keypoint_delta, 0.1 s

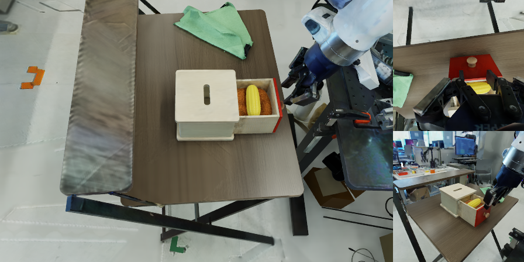R 224 645 430, -32 95 0, -6 -2 -100, 48. Camera 755, 0 89 45, 100 0 0

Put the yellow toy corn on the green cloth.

R492473494531508502499503508
